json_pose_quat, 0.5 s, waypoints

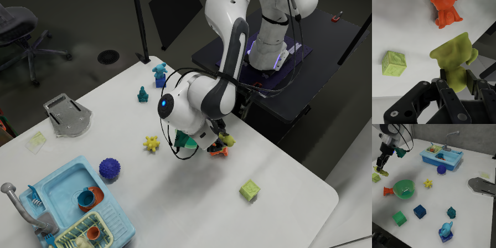R 512 169 192, -52 33 -79, -80 -51 32, 35. Camera 948 384 989, -40 -39 -83, -70 71 0
{"arm": {"position": [0.512, 0.169, 0.192], "rotation": [0.002, -0.804, 0.497, 0.327], "gripper": 0.035}}

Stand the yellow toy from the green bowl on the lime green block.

{"arm": {"position": [0.546, 0.321, 0.158], "rotation": [0.124, -0.605, 0.552, 0.560], "gripper": 0.000}}
